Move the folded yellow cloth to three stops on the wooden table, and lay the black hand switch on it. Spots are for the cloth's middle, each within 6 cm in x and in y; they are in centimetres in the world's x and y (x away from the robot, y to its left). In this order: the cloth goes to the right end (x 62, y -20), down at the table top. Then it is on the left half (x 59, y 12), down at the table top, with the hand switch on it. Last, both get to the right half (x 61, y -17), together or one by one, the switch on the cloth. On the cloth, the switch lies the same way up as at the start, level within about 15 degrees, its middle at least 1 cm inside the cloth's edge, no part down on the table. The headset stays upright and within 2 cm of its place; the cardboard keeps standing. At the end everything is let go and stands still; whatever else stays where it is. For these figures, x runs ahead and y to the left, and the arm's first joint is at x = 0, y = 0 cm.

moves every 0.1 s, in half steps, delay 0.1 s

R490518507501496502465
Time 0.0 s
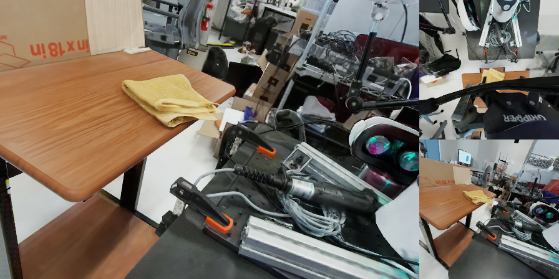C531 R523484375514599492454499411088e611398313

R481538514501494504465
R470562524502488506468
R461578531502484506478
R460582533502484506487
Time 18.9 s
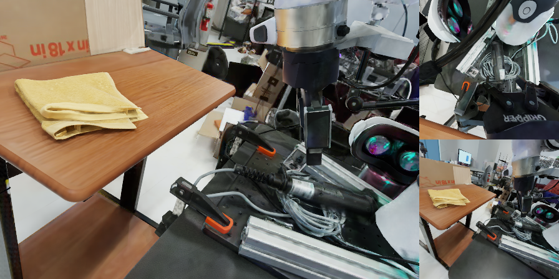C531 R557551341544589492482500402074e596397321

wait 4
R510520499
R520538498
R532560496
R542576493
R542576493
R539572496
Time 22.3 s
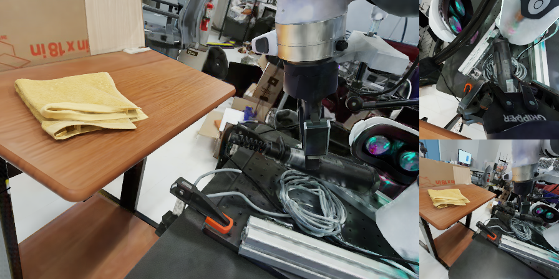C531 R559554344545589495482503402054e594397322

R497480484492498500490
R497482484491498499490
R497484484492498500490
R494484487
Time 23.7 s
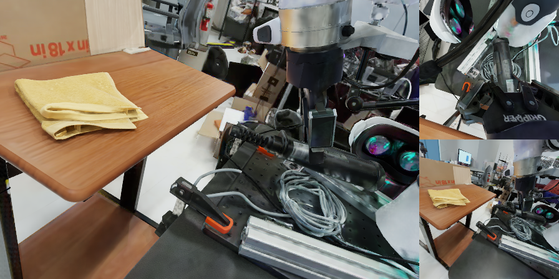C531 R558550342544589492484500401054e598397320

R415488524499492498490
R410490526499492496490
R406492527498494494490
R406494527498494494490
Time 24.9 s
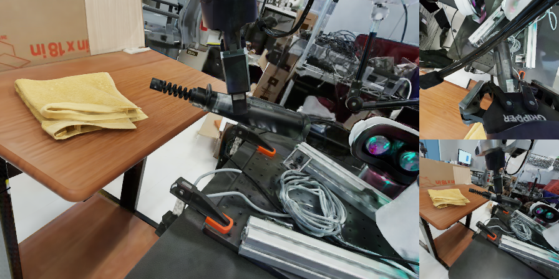C531 R523542350544590497494500400054e578400325

R411500530501494496490
R431504526501496496490
R427506527501496496490
R422508531501494496490
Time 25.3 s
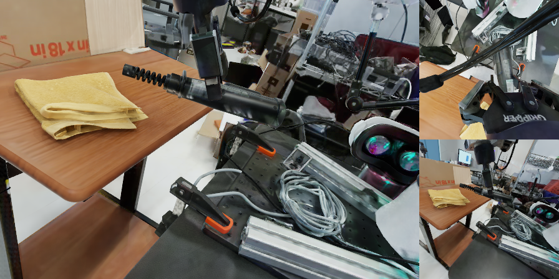C531 R513540353544590498497500400054e572403327

R410508534501494496490
R429510528
R424512532501496497490
R420514533501494497490
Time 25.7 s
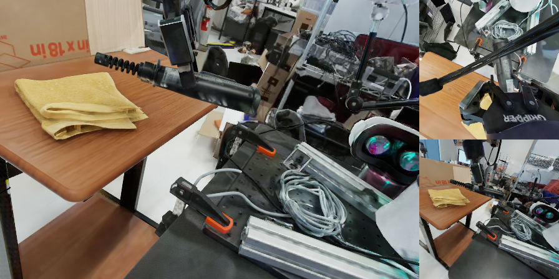C531 R502539355545590499499499400054e564406328

R407512537501494497490
R428512533
R425518534
R419520536501496496490
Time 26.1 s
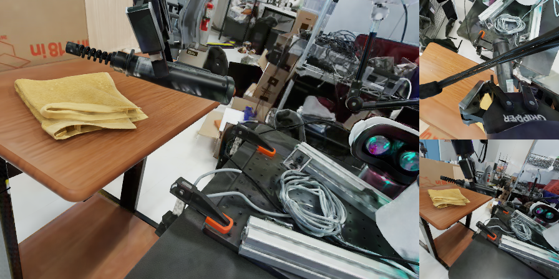C531 R491539358544590500502499400054e557411330

R407522539501494496490
R425520534
R421524535
R417524536503496497490
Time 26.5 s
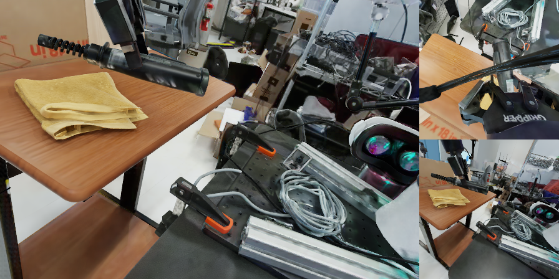C531 R480540361545589500504498400054e550417332

R406524540503496497490
R425522536
R422526539503496497490
R416528541503496497490
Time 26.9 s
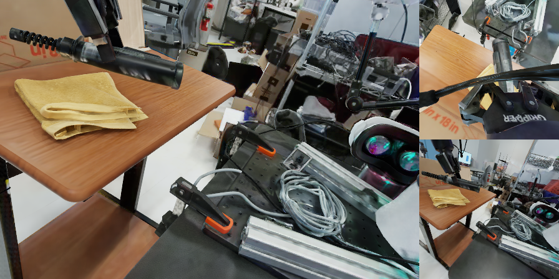C531 R470541363545589501506498400054e542424334

R409526543504496499490
R416544541506496498490
R428562539506496498490
R451558532506498498490
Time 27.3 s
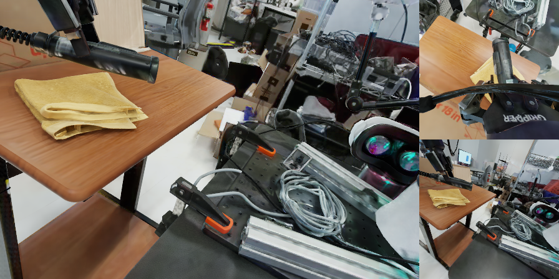C531 R459543366545589501508498400054e535433336

R470564530505498496490
R483560526506498498490
R489550526506498498490
R491544526506498500490
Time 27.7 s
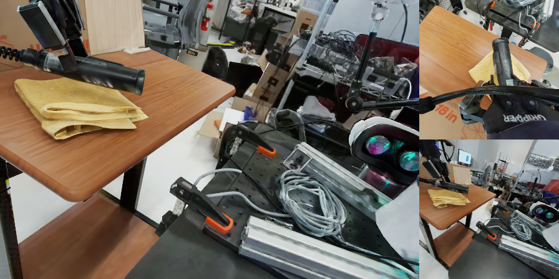C531 R456551366546589501509497400054e531441337

R489538526506498500490
R487538527507500502490
R487538527507500502490
R487534527507500502490
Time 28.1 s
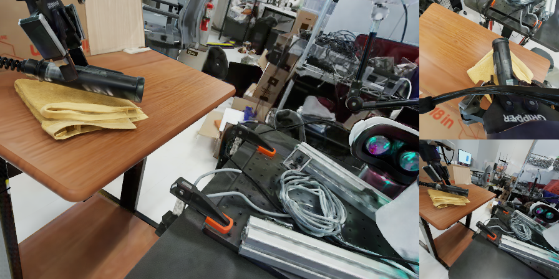C531 R456555366547588501509497400054e530443337

R487528527507500502526
R487522527508500504526
R487518527508500504526
R489518526508500504519
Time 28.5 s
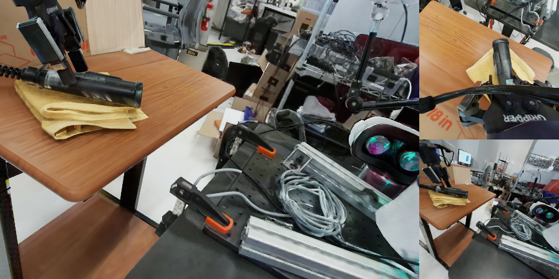C531 R455556366547588501509496400065e529445337

R493520525507500502510
R495522525507500502500
R498518520506500500500
R498514513
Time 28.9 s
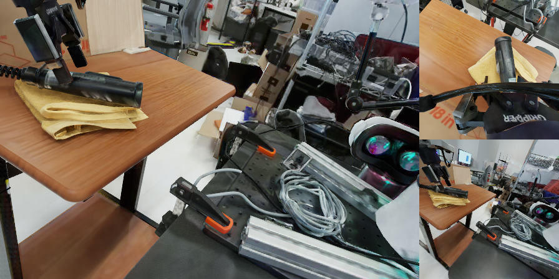C531 R455557368546589503509498400080e529445337

R498506507
hold
R498496501
R500496500
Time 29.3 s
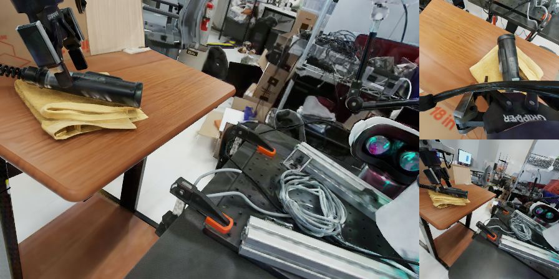C531 R454559370546589504509500400080e528447338

hold
R503500497499500504500
R506502498499500509500
R510506497497500518500
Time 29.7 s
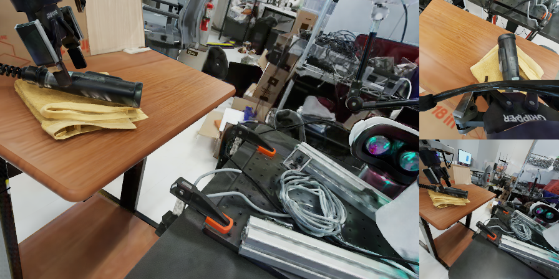C531 R453559370545589504509500400080e528446338

R518506497497500524500
R527502492496500526500
R534496487493500525500
R536490482493500519500
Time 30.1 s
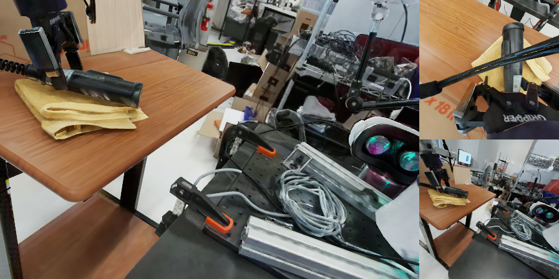C531 R451562372534594505510502400080e531442338

R538488480492500515500
R533486479492500509500
R529488478493500504500
R523488480492500502500
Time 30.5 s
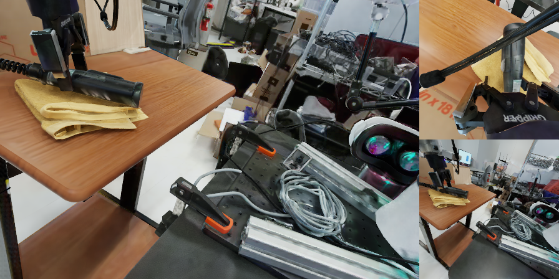C531 R453562372527596505509503400080e534436339

R519490480492500502500
R518492484494500502500
R517496488
R513500494
